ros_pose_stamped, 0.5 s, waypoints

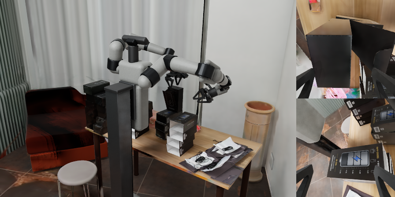R 302 -249 366, -41 77 -49, 85 12 -52, 87. L 408 5 386, 4 -1 -100, -100 2 -4, 82. Camera -1144 -1067 969, 72 61 -34, 65 -76 0
right_pose: {position: {x: 0.3019, y: -0.2490, z: 0.3658}, orientation: {x: -0.653, y: -0.566, z: -0.109, w: 0.492}}
right_gripper: {position: 0.0871}
left_pose: {position: {x: 0.4081, y: 0.0045, z: 0.3858}, orientation: {x: -0.700, y: 0.714, z: -0.014, w: 0.011}}
left_gripper: {position: 0.0819}

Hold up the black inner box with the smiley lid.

right_gripper: {position: 0.0884}
left_pose: {position: {x: 0.4331, y: -0.0002, z: 0.3755}, orientation: {x: -0.701, y: 0.713, z: -0.001, w: 0.003}}
left_gripper: {position: 0.0695}
